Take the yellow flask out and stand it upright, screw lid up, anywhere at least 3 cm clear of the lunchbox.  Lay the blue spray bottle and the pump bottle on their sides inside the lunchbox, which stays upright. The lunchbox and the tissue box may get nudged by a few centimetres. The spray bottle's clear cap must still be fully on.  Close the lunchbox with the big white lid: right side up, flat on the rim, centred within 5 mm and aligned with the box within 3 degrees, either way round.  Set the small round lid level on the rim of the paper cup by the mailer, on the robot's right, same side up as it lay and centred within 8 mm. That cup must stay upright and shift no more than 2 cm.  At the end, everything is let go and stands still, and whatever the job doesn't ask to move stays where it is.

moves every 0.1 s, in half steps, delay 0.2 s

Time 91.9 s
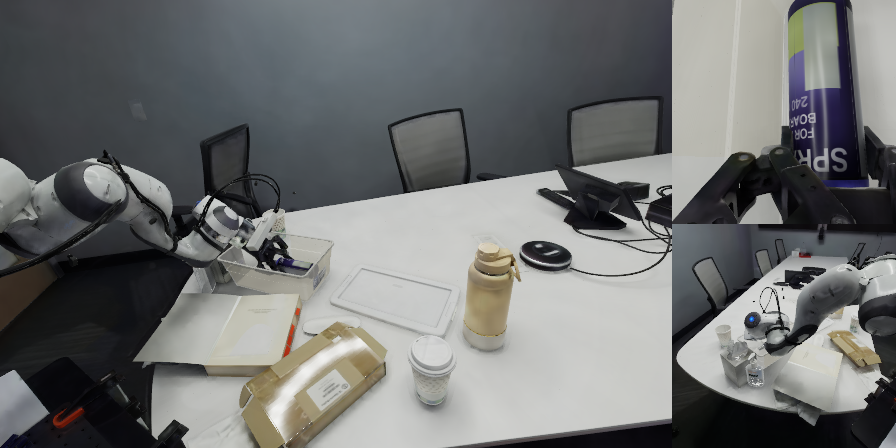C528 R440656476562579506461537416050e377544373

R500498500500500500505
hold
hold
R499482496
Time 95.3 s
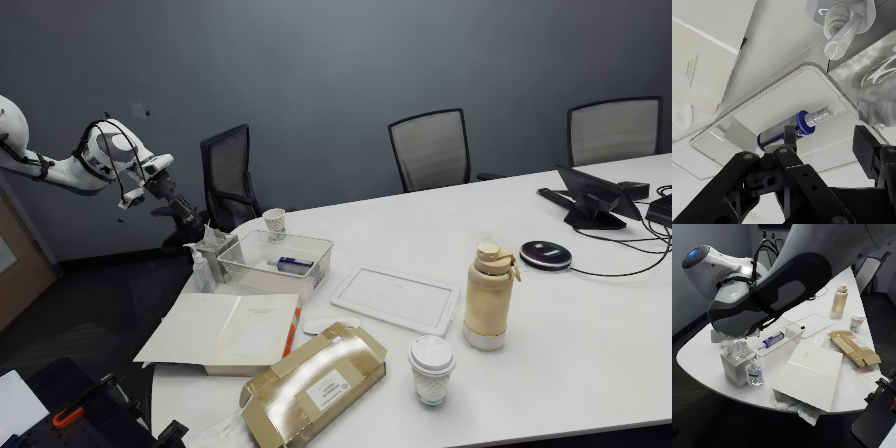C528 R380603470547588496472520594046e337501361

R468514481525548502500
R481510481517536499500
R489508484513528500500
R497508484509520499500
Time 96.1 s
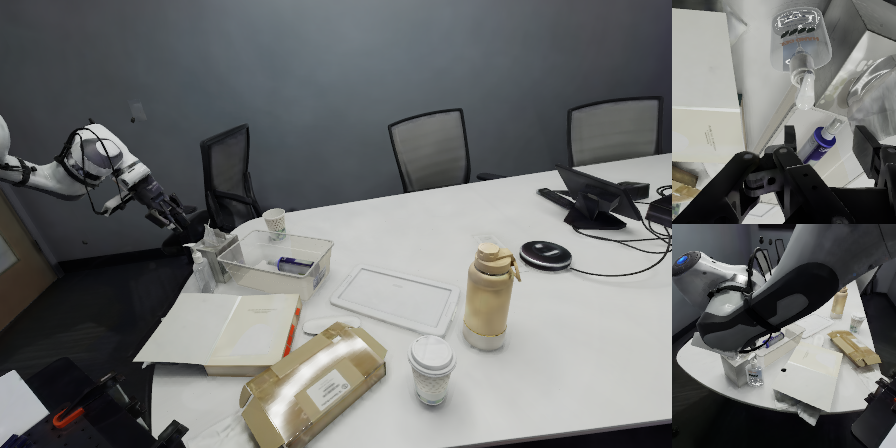C528 R369605469545589497505500600046e332501359

R507506485
R506504487
R503502491
R500498494
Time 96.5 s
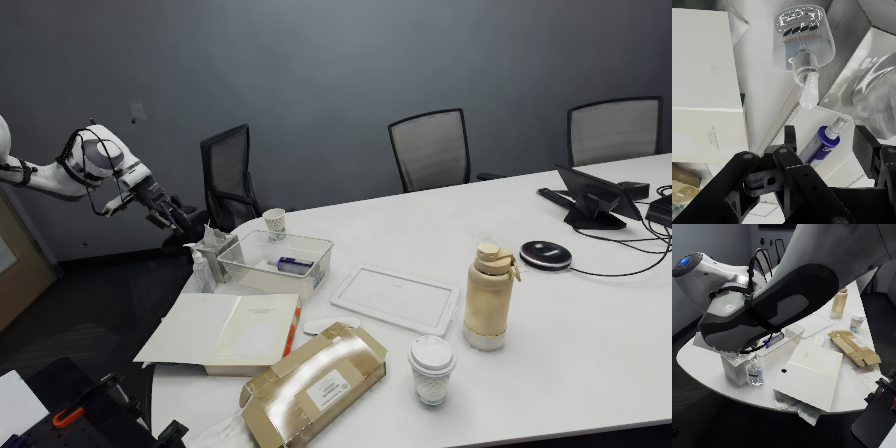C528 R370606468545589496507500600046e332501359

R499496497
R498494499
R498494499
R499496497
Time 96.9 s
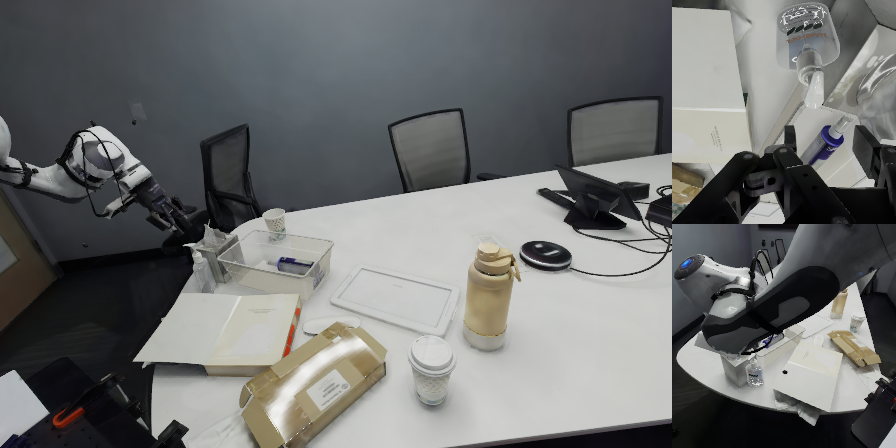C528 R371607467545589496508500600046e332501359

R499496497
hold
hold
hold
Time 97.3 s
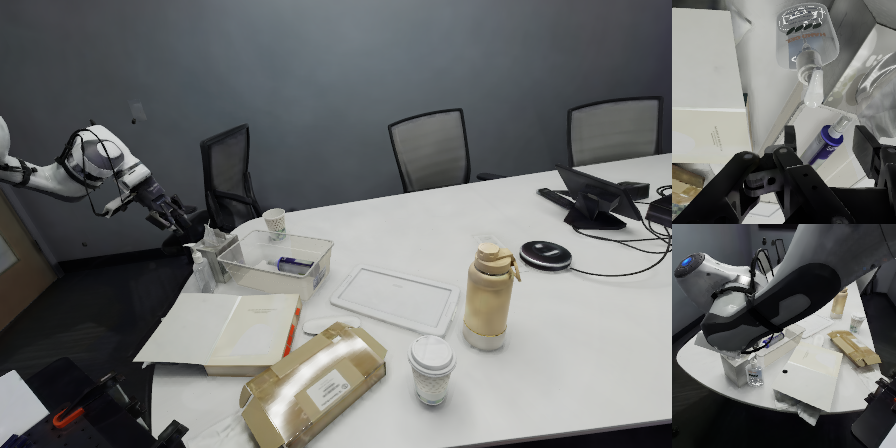C528 R371606467545589496508500600046e332501358

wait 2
R504520499
R507538498500496500500
R511560498
R515574499
R516574503
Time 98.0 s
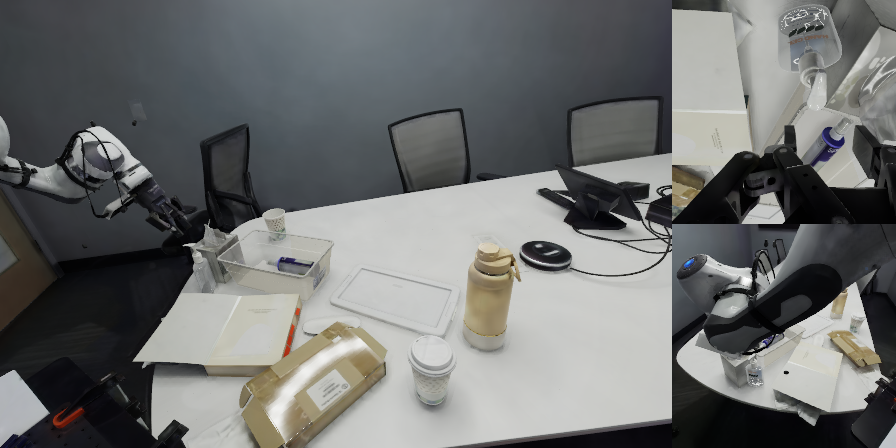C528 R371608466544590497508500600046e331501358

R516568508
R513556511
R510546514
R506536515
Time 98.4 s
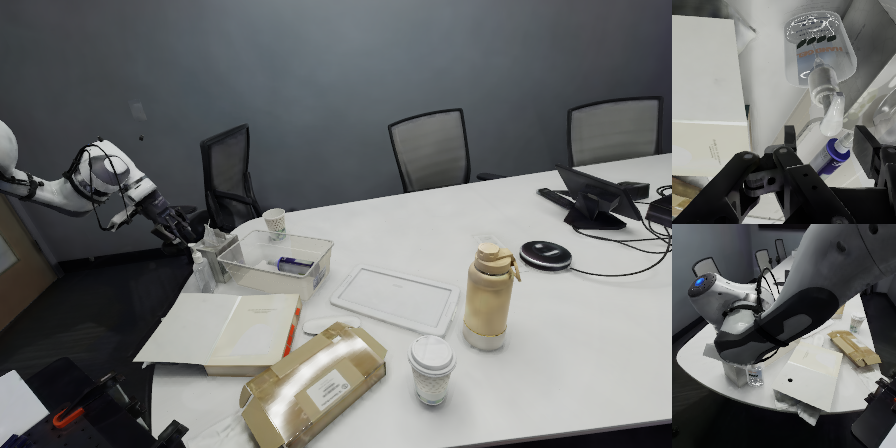C528 R372616464545589497506500600046e331504360

R505532516
R503526516
R503522516
R502518518
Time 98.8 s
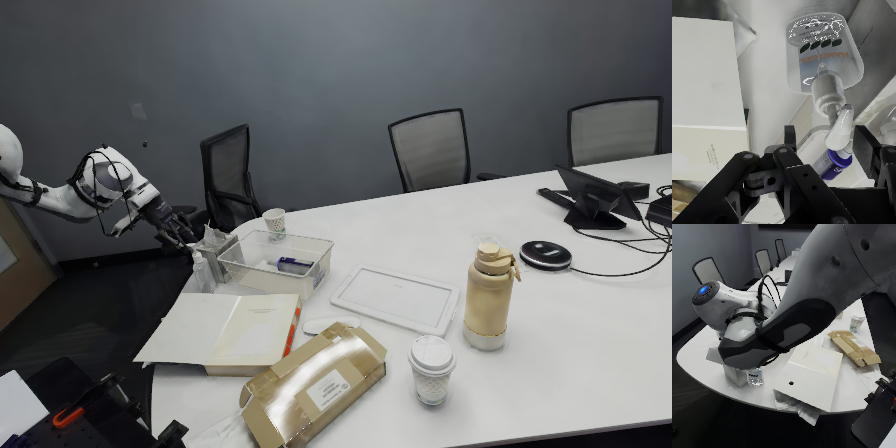C528 R373620464545589497505501600046e331505360

R502518518
R502518518502500501460
R502516518502500501460
R503516516502500501460
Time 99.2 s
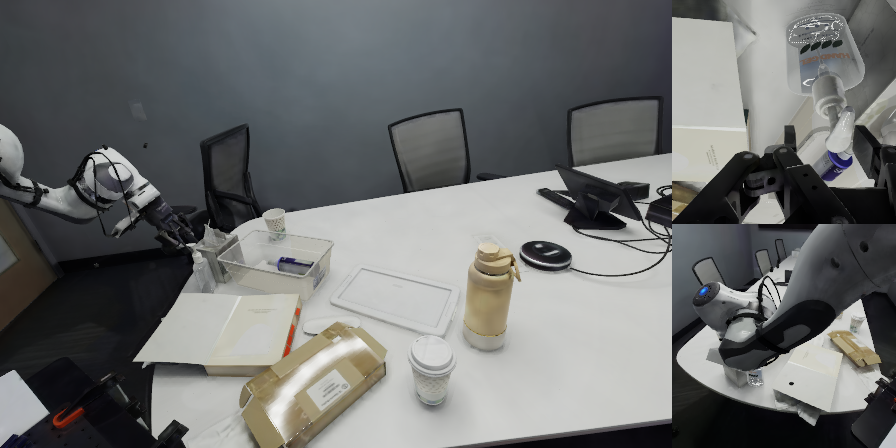C528 R373620464545589497505501600045e331506361

R502512511500500500467
R502506507500500500476
R499504502500500500482
R499504497498500499482
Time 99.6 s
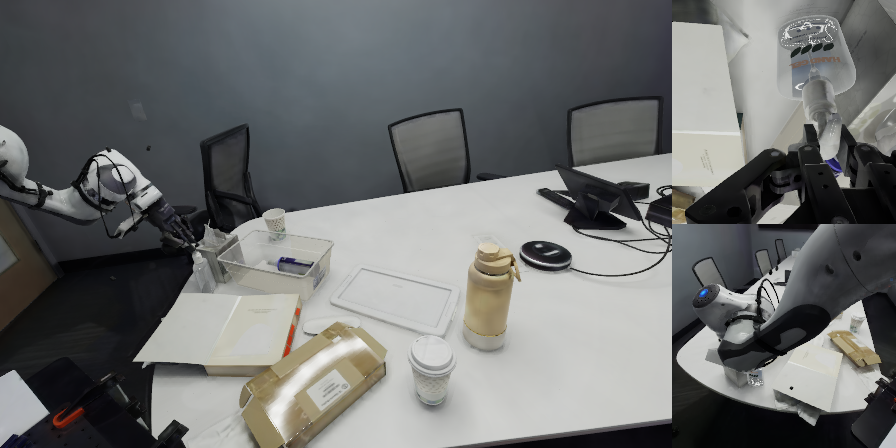C528 R373622466545589498506499600018e332508361

R499504496498500499482
R499504496
R499504496
R498482493
R497462491
R494426487498486499490
R492390485498474499490
R492362480498450499490
R495350471498432499490
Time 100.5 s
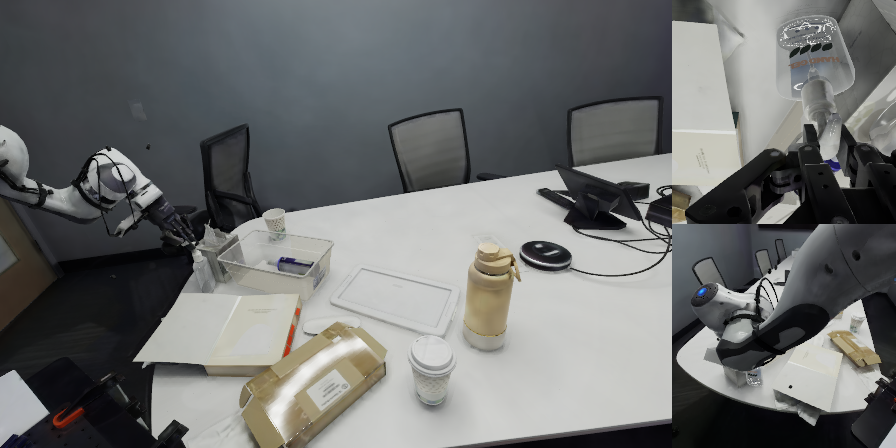C528 R373620467545589499503499600018e332506361

R496354461497422501490
R498362449496416501490
R507384448493412502490
R514402446491410501490
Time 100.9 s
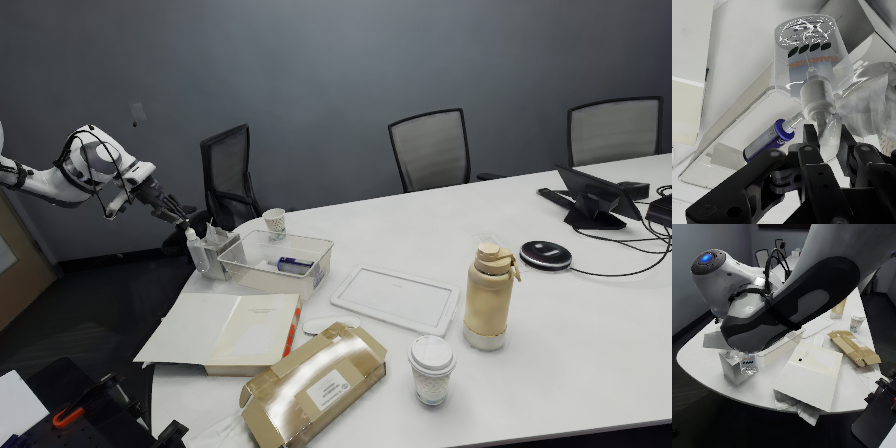C528 R372601472544588515472498596018e332493354

R525428449489410502490
R533448458489408502490
R541466467489408502490
R548472476489406502490
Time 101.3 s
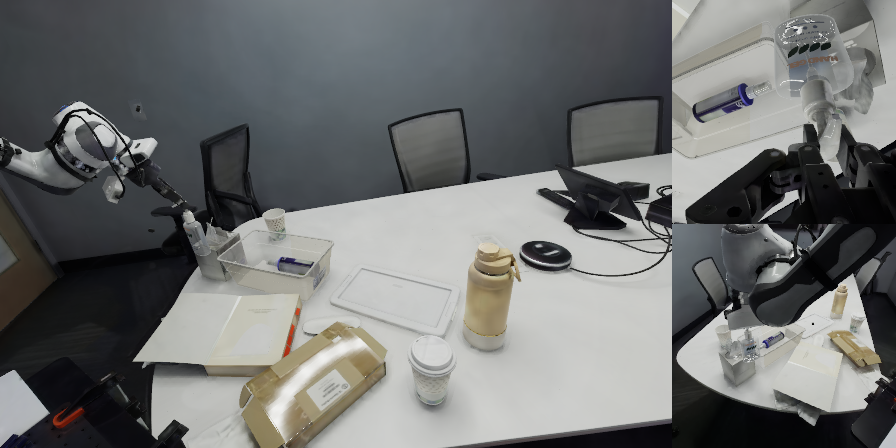C528 R376588471536588530435500576018e341479348

R551476481489406501490
R549476485489406501490
R549478487488408498490
R547482491485408495490
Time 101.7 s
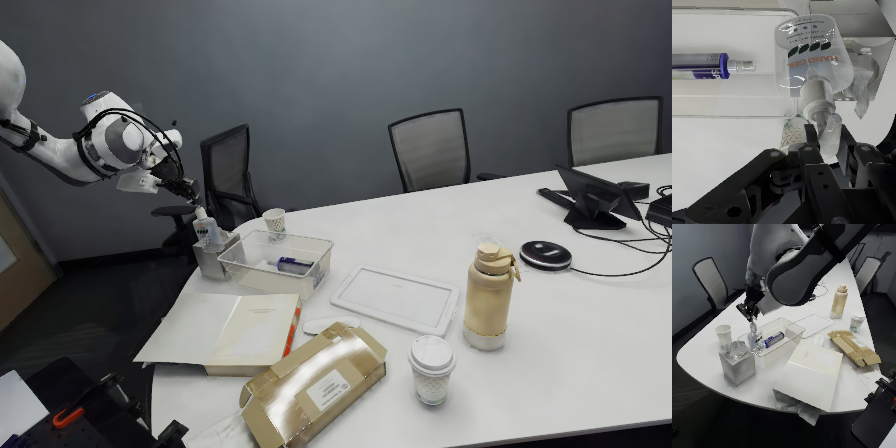C528 R386586471520591537409504541018e358473348

R547490493478410490490
R546500494470412488490
R547512497462418481490
R551524500458422475490
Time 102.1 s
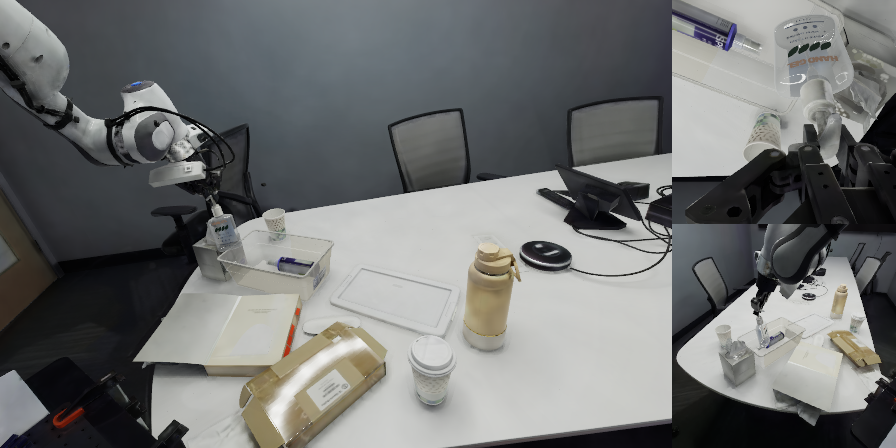C528 R398585471506594535400507499018e374472348

R552540503452428467490
R556550502448434461490
R563560502447440457490
R569564502446442454490
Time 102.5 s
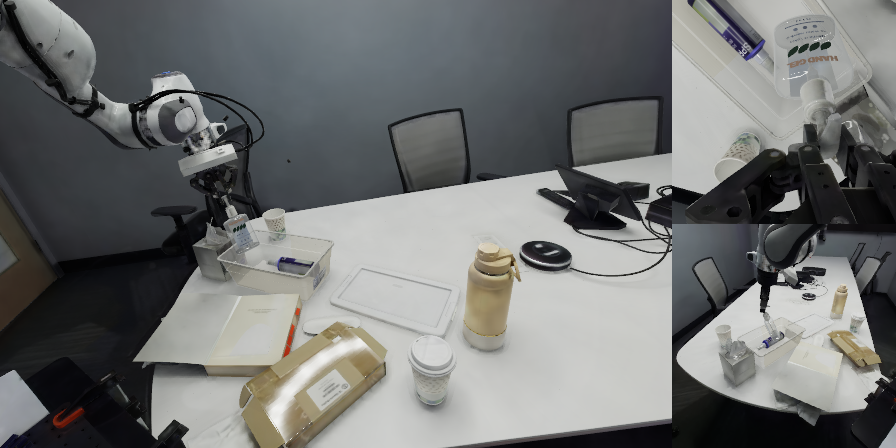C528 R407588469507598517409513461018e380477352

R573578502448446453490
R573592502450448454490
R565608501462458462490
R555616500472468471490
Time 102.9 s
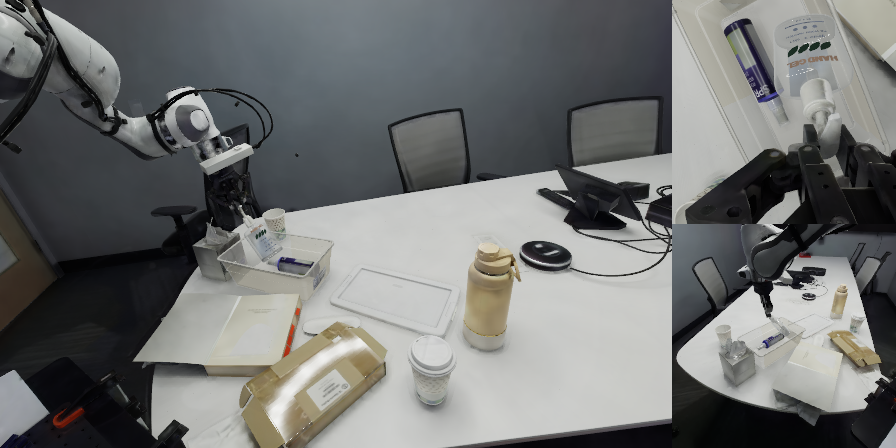C528 R417599467523597495425514435018e380489361

R545618498482478479490
R539614496489486484490
R526608505495486490490
R516604510498486493490e511576518
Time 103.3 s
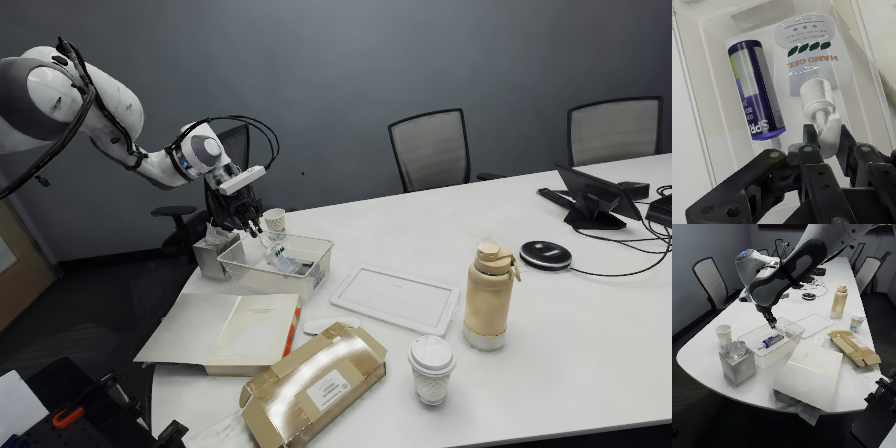C528 R424618465533593486435511425018e380504369

R497590520498480499490
R480578529499476504490
R466568537499474510490
R462570538500474513490
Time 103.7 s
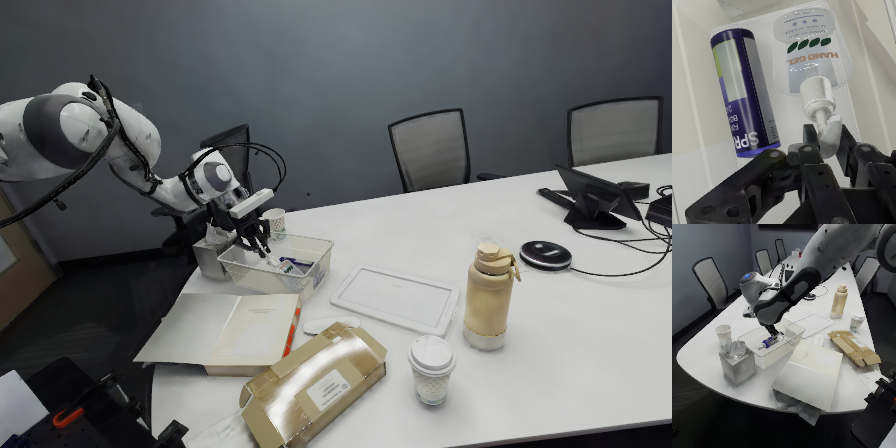C528 R426635465533593485438510422018e382516372

R463576534499478515490
R466580533501484515490
R471574528501488515490
R473566525502490513490
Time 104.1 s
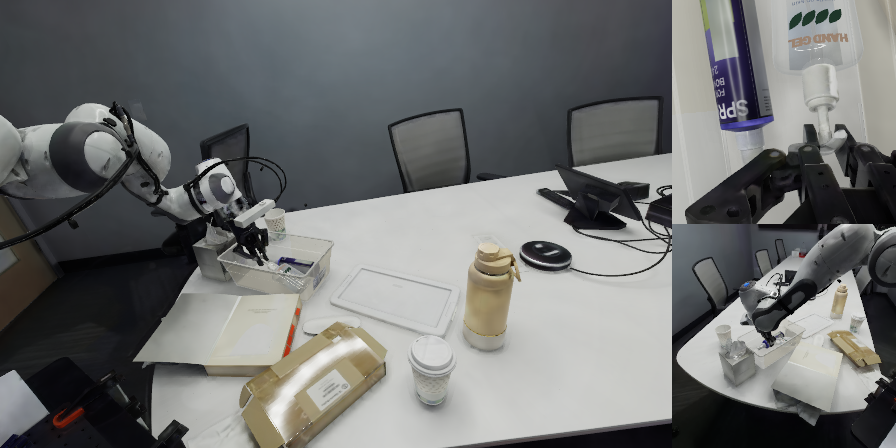C528 R421644468528595487444505417018e384525373

R477552520501492511490
R478538516499492508490
R481522513499492504490
R482512511497492501490
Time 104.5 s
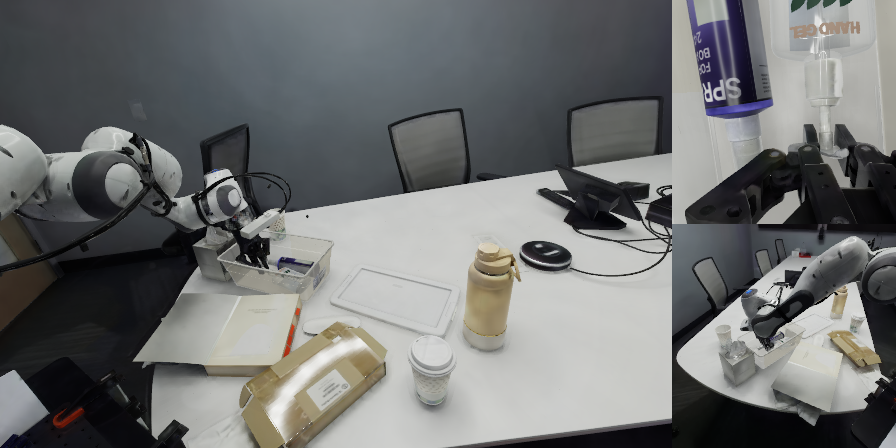C528 R419654470521597489445503416018e386535373

R483504507497492501490
R483502507498492499490
R484500505498492499490
R482500502498492499490
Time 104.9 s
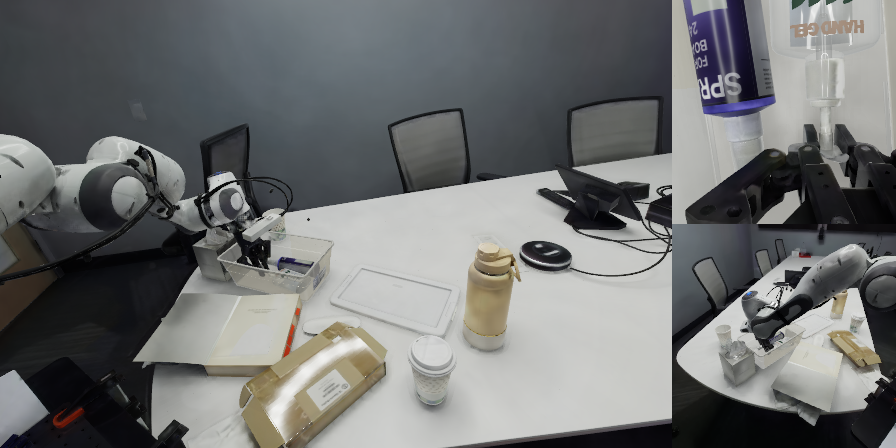C528 R419656471520597489445502416018e386539372

R484500503498494499490
R487498502
R492498499
hold
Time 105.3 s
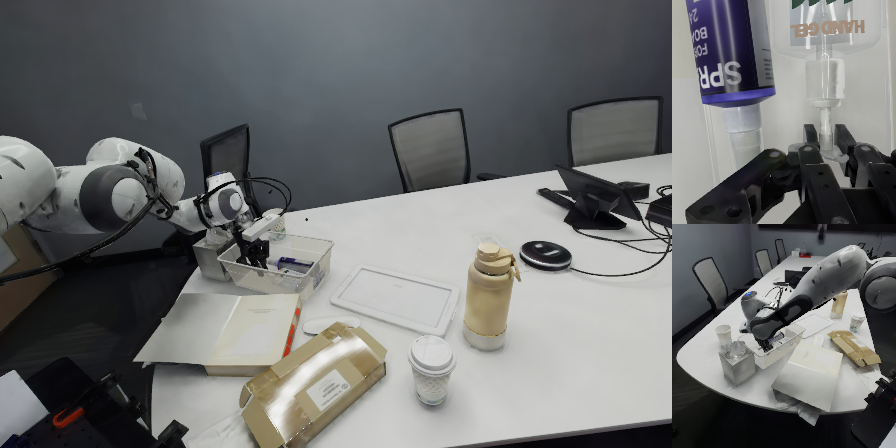C528 R418656472520598490447502415018e386540372

R503496499
R507496498
R507496498
R507496498
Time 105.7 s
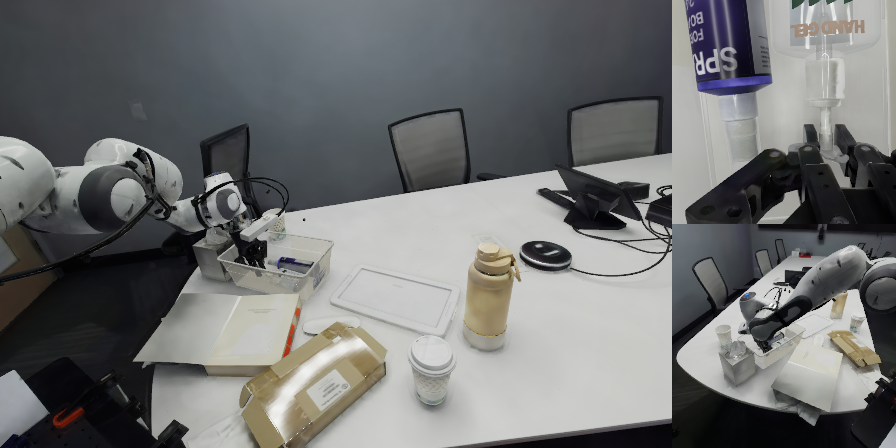C528 R416656472520597490448501414018e385540373

R507498498
R504498499
hold
hold
hold
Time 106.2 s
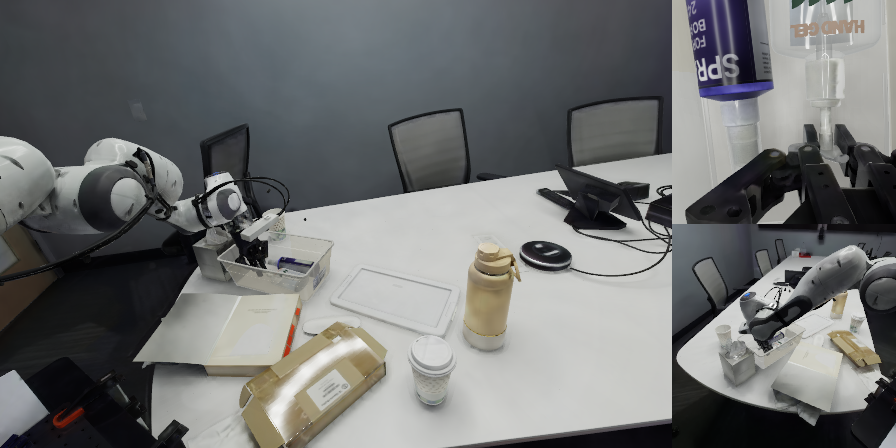C528 R417656472520597489448501415018e385540373

R498498499500500500514
R498498499500500500513
R498498499500500500513
R498498499500500500505
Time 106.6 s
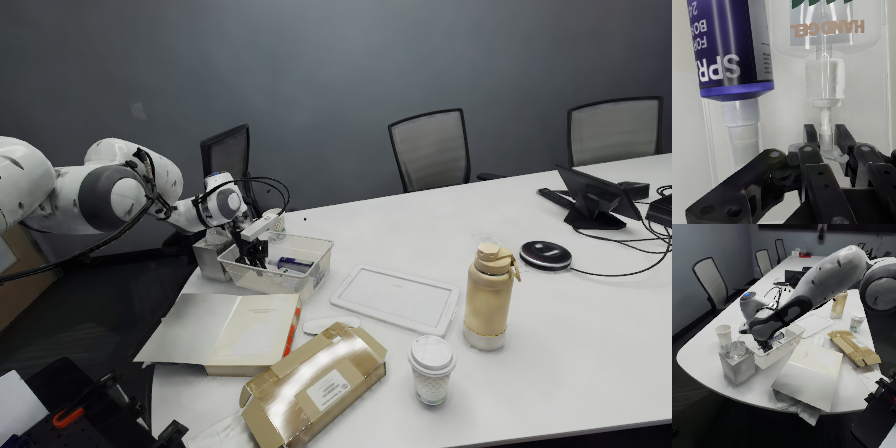C528 R417656472520597489448501415022e385540373

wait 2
R499480497
R499462497
R498426493
R496398488
